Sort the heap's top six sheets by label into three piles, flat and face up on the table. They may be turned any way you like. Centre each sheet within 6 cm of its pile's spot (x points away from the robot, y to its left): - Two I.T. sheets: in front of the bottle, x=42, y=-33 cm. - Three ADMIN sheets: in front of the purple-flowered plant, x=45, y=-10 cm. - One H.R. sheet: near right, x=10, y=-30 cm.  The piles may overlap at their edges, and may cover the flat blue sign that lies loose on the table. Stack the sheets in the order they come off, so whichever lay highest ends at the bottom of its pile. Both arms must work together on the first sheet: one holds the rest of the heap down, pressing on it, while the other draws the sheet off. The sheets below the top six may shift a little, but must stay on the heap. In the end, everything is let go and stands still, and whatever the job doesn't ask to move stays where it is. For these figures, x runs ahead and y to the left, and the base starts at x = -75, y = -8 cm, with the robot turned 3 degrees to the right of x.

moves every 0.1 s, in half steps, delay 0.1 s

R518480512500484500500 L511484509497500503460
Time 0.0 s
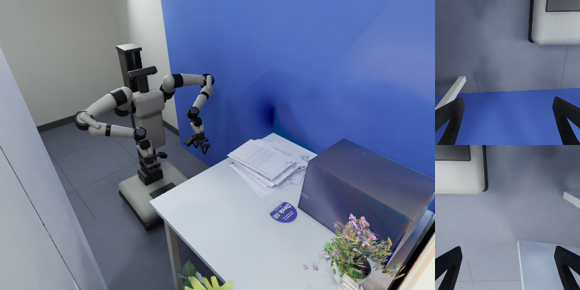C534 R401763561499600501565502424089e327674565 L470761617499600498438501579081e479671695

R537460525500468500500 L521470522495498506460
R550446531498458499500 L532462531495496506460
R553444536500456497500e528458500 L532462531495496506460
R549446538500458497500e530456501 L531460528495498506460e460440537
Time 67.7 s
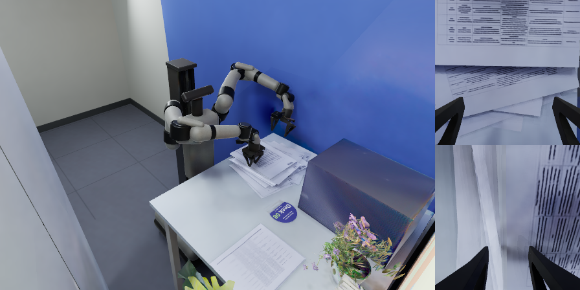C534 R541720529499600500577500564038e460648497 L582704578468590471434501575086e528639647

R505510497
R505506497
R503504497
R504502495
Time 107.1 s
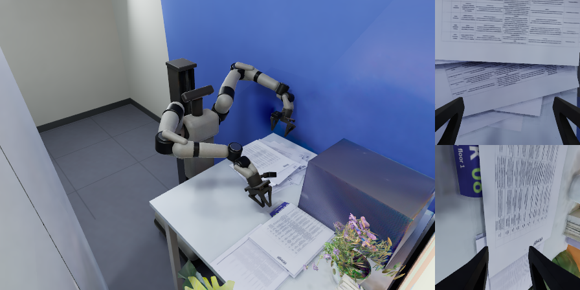C534 R548711450543576452552436444038e444658489 L582704578469590471434501575087e527639647

hold
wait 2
R497498526502486507500
R495494550501472514500
R496486561499464517500
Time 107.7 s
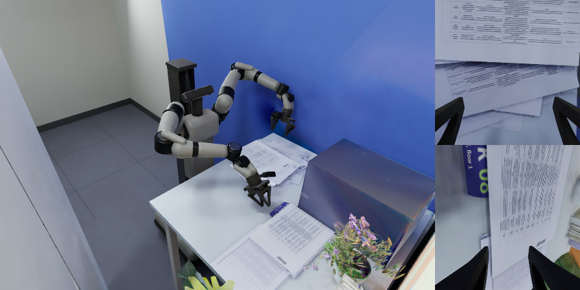C534 R547711456543580458562440449038e442656490 L582704578469590471434501575087e527639647

R496486561499464517500
R493490562500464518500
R491494562499464520500
R492494563499464520500
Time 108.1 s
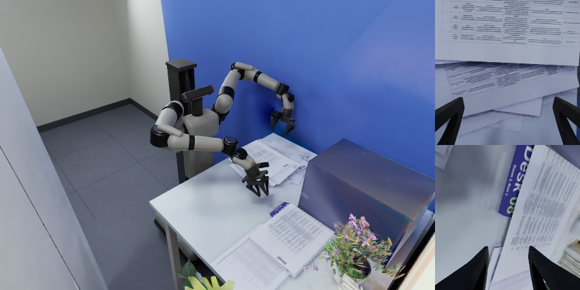C534 R546710468542585469578448464038e439651492 L582704578469590471434501575087e527639647

R494494565500464518500
R492496563500464518500
R491498562500464518500
R491500565499464520500
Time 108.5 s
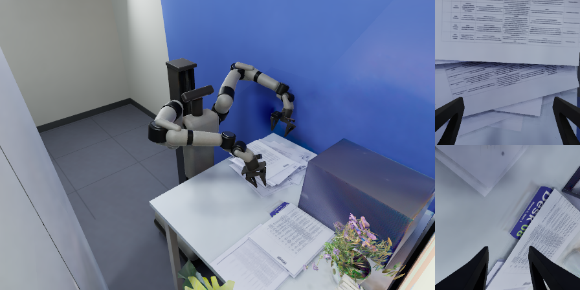C534 R545709482536591481591461487038e438647495 L582704578469590471434501575087e527639647

R492498566499464520500
R495496569499464517500
R497498573500464518500
R499494571500462518500
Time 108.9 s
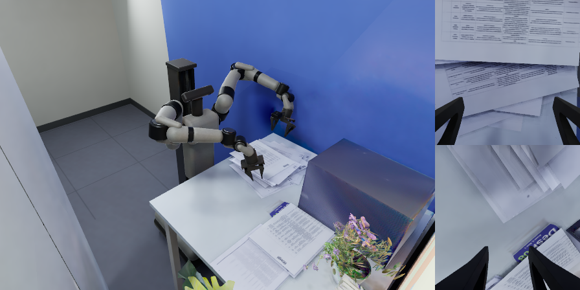C534 R543710494528595488596473506038e439646495 L582704578469590471434501575087e527639647

R499494571502462517500
R496498571502464517500
R496500571500464518500
R498502576500464518500
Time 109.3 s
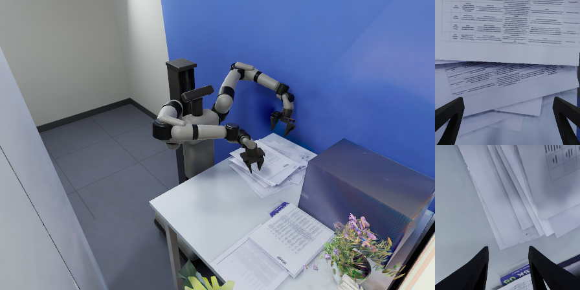C534 R541710510516599495593487534038e445646495 L582704578469590471434501575087e527639647

R499504574502464517500e539510496
R496510574502464517500e544512497
R496516571503466518500
R496516549503478513500
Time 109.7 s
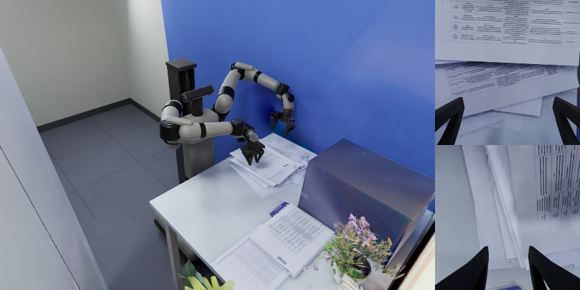C534 R541711523505600498584496554038e451647495 L582704578469590471434501575087e527639647

R500524531502486507500
R497530523502488507500
R497532526502486507500e525500507
R497528516501490506500e520492511
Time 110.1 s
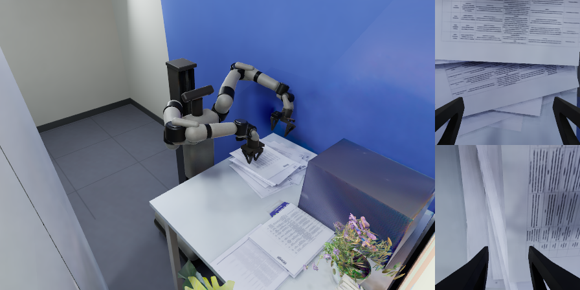C534 R540716528501600500580499560038e456649495 L582704578469590471434501575087e527639647

R501520506
R503516505
R502520501
R500518500
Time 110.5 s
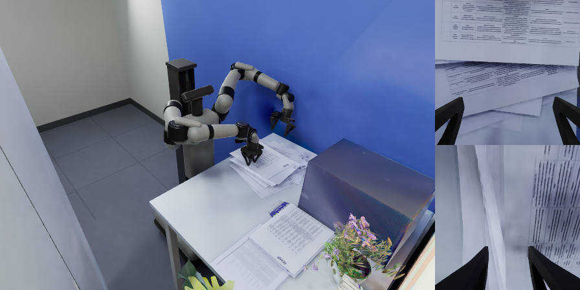C534 R540719529500600499578500562038e457648496 L582704578469590471434501575087e527639647

R502514501
R500516500
R500518500
R500518500
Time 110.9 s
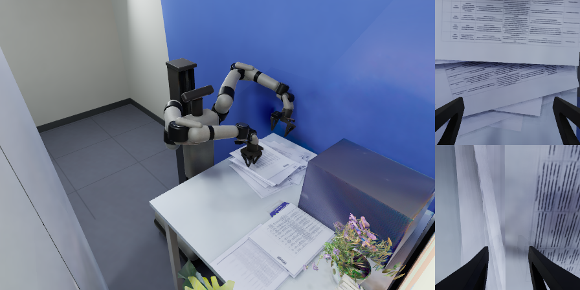C534 R540721529501600499578500562038e458649496 L582704578469590471434501575087e527639647

R502514501
R502510501e506494505
R502506501e505494507
R500504497
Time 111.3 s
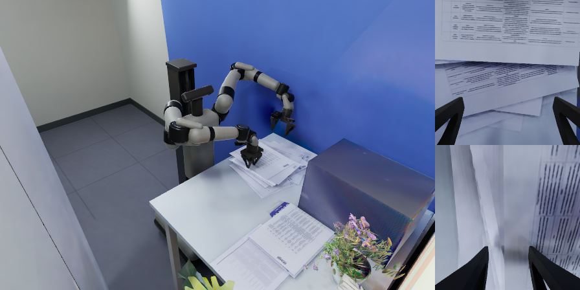C534 R540723529500600500578500562038e458649496 L582704578469590471434501575087e527639647

hold
hold
hold
hold
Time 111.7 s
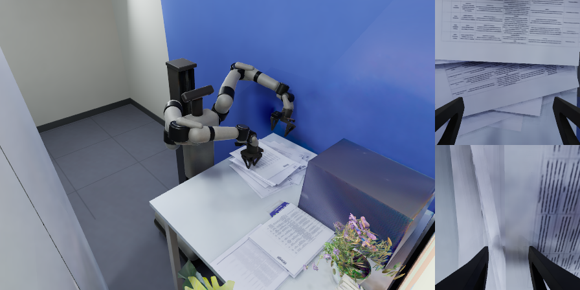C534 R540722528501600499579500562038e458649496 L582704578469590471434501575087e527639647

hold
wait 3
R500500500500500500462
R502500501500500500462
R500500500500500500476
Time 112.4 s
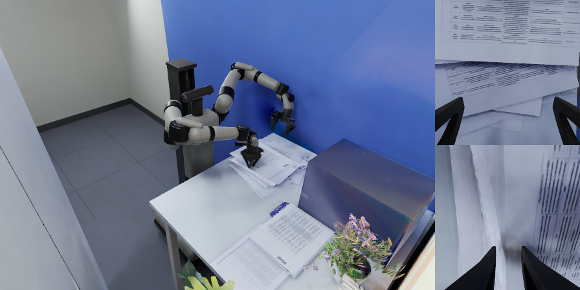C534 R540723528501600499579500562008e458649496 L582704578469590471434501575087e527639647

R500500500500500500493
R500500500500500500493
R500500500500500500493
R500478500
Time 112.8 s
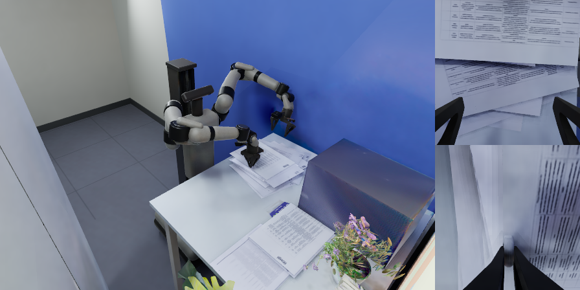C534 R540722529500600500579500562008e458648497 L582704578469590471434501575087e527639647

R500456500
R503428497
R504414493501502496493
R503412490507506485493
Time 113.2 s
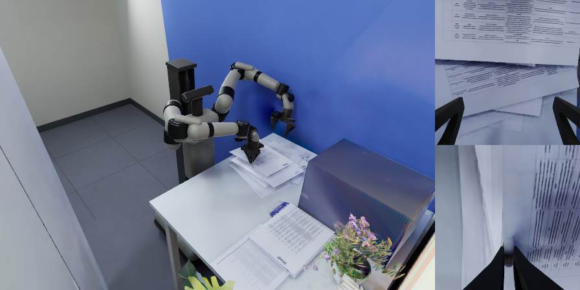C534 R540710529502600502579497561008e454645497 L582704578469590471434501575087e527639647

R503412487512510479493
R502420488515512476493
R504428493516510474493
R503438490517510473493
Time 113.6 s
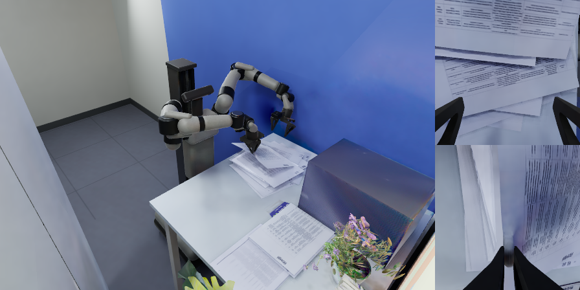C534 R541696527517598511581480555008e446642498 L582704578469590471434501575087e527639647

R503442490518512471493
R501466493511506483493
R498488496504502495493
hold
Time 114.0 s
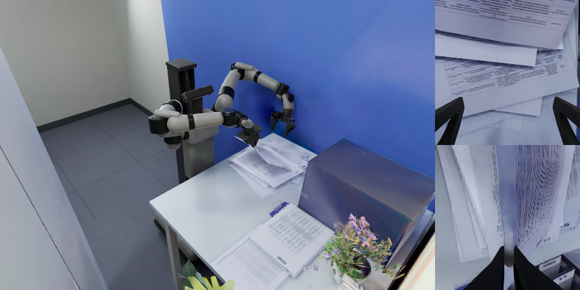C534 R541689526529594517581466549008e439641498 L582704578469590471434501575087e527639647

hold
hold
hold
hold
hold
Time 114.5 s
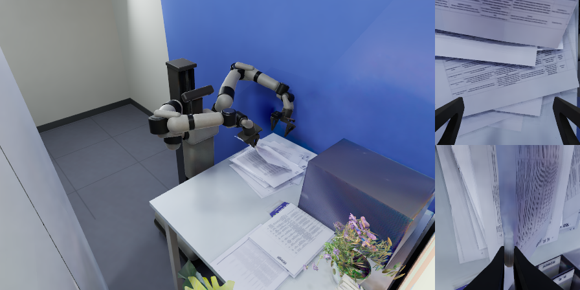C534 R542689526530594517580466549008e439642498 L582704578469590471434501575087e527639647

hold
hold
R508466491504510493493
R515432481507522485493
R522410467508530478493
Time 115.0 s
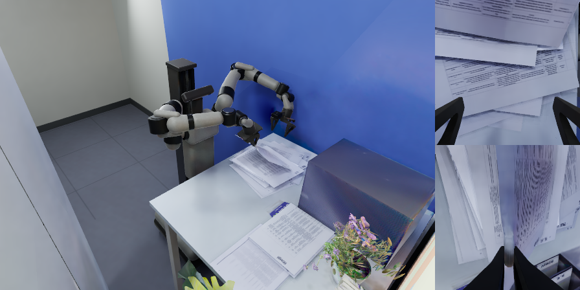C534 R543681525536591519582459541008e436640499 L582704578469590471434501575087e527639647

R523404462507532475493
R524420455506534477493
R526432449506536477493
R520460441505536478493
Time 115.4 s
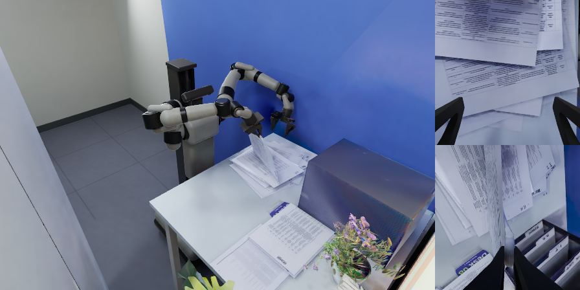C534 R548667517554583513581445519008e431638502 L582704578469590471434501575087e527639647

R513476430504536480493
R497488422501534486493
R485500423500528490493
R483496429498526490493
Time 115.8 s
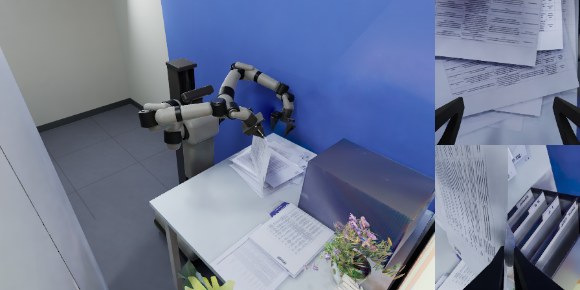C534 R548664504563577504577437503008e427637503 L582704578469590471434501575087e527639647

R480496427498524490493
R477500427498522493493e472510500
R474500422498524493493
R482504446498518496493
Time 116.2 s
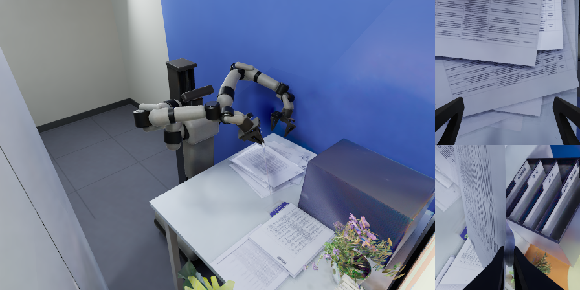C534 R544663489567573492573432490008e422638504 L582704578469590471434501575087e527639647

R483498448498516496493
R481500438497518495493
R475500420498524493493
R480504437500518497493
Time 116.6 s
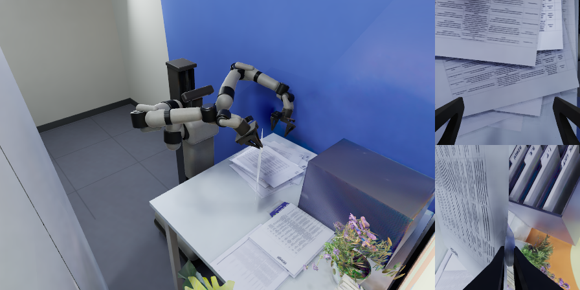C534 R541662481569571485569429484008e419639504 L582704578469590471434501575087e527639647

R485504439498518496493
R489502429497520495493
R487506415497526495493
R488506439498518496493
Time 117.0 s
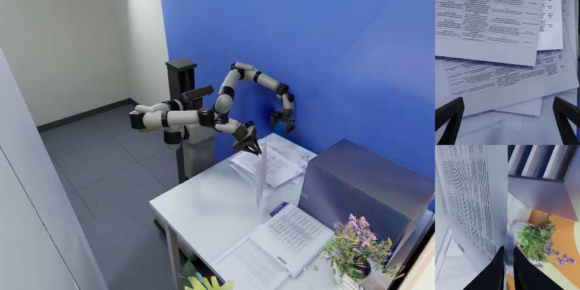C534 R539661468569568475564427476008e419640504 L582704578469590471434501575087e527639647

R505506447498518496493
R518504434497522495493
R521506424495526493493
R535508435495524493493
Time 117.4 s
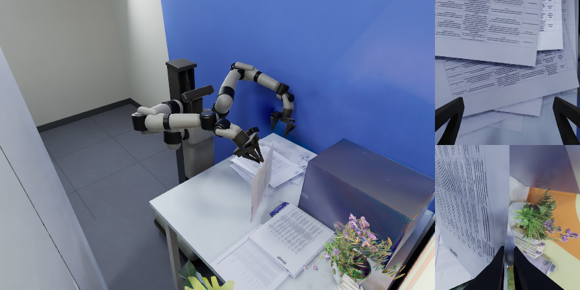C534 R542661454567564462555423468008e425641501 L582704578469590471434501575087e527639647

R545506442495524493493
R554510446495524493493
R537508468495514496493
R537506468496512499493
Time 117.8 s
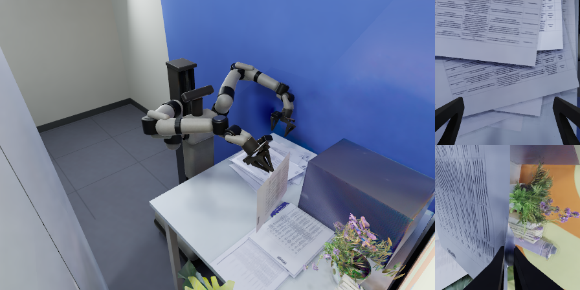C534 R550663445563561452548421463008e436643497 L582704578469590471434501575087e527639647

R542502452495516496493
R553506445494520495493e575528478
R558512452494516495493e575532481
R558516452495514496493
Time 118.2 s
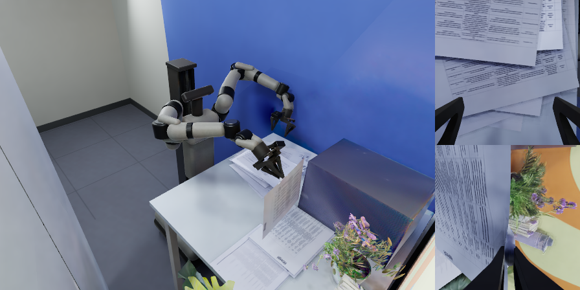C534 R560664434559557442541418461008e448647494 L582704578469590471434501575087e527639647

R553516448495512496493
R553516451494508495493
R555520452494504495493
R546524460495502496493
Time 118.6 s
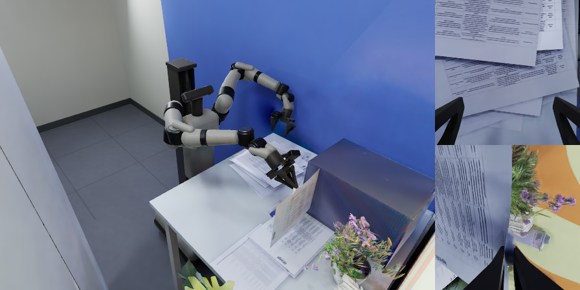C534 R568666425557553437536415461008e460652494 L582704578469590471434501575087e527639647

R545530462
R547532458495500496493
R532526474
R503528513500500503493
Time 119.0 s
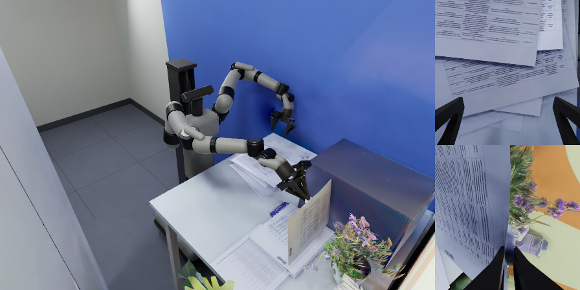C534 R575672417557551436533414462008e468656494 L582704578469590471434501575087e527639647

R476520535503500505493
R458510545503500505493
R444502542502502504493
R448498532
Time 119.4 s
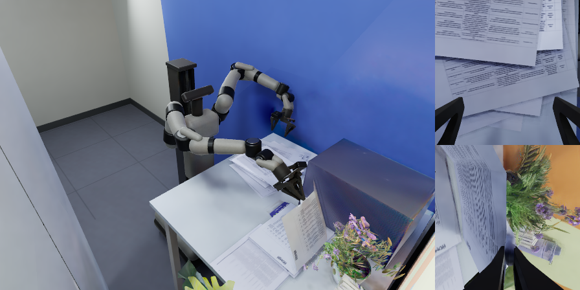C534 R569676427557555439537417459008e461655492 L582704578469590471434501575087e527639647

R451500535499502504493
R447508542501502506493
R445508548502502504493
R463500526
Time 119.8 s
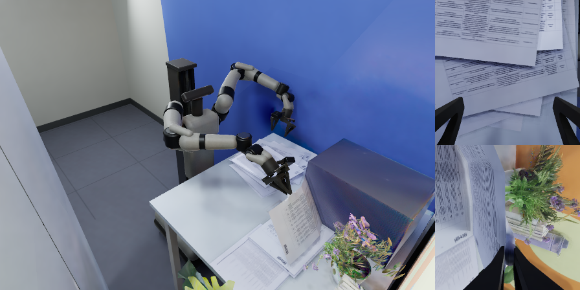C534 R561678436555558440539419457008e452652491 L582704578469590471434501575087e527639647

R463508524500502503493
R454520534503502505493
R448528548505502507493
R464512528
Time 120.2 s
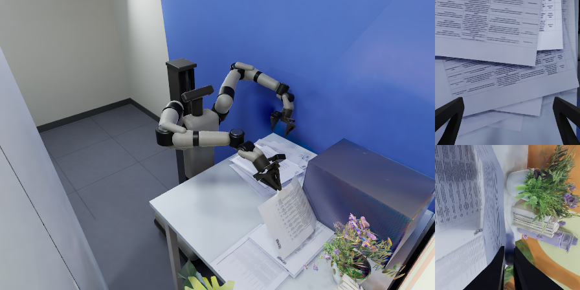C534 R553682444554561442541421454008e444650492 L582704578469590471434501575087e527639647

R468520523502502504493
R463538529503500505493
R455552538504500508493e465512495
R471530520e478510495
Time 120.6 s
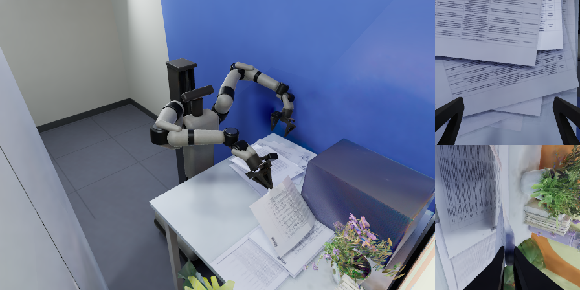C534 R547689452552565444544424452008e439651492 L582704578469590471434501575087e527639647

R486546504503502505493
R491560498506502505493
R490580500508502509493
R492562501505502507493
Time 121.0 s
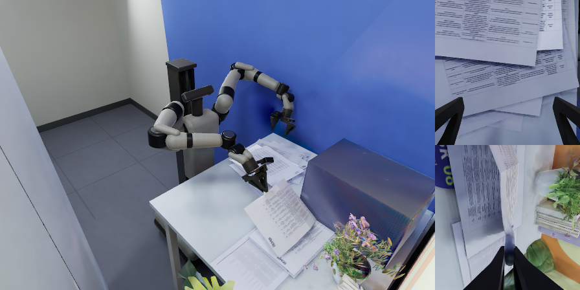C534 R545699452549569447546428449008e438654490 L582704578469590471434501575087e527639647

R500556497503500505493
R503562490505502507493
R506574489506502508493
R513578485506500508493
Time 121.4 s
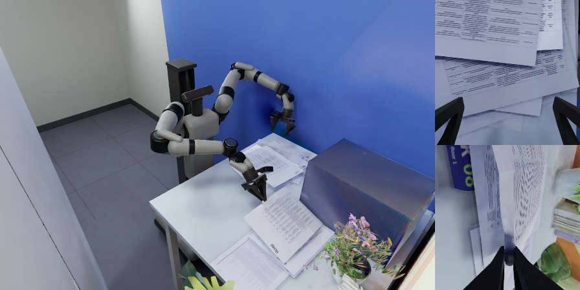C534 R545709451546573449548431445008e441658488 L582704578469590471434501575087e527639647

R519570477505498507493
R515550481
R516550484503500505493
R523552478
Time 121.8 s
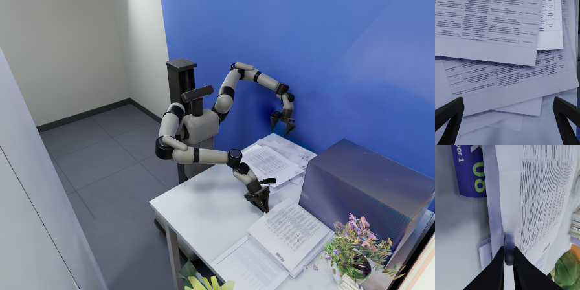C534 R549719447544575451549434444008e446664487 L582704578469590471434501575087e527639647

R514540483502500504531
R504518498502498504531
R502500501499498502525
R503496500497498500506
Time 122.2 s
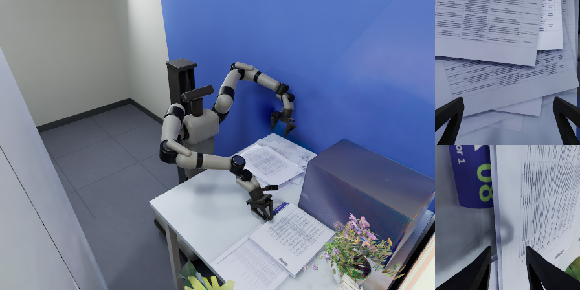C534 R550725445543577452551436442038e449667486 L582704578469590471434501575087e527639647

R501496498
hold
R501496498
R492478509
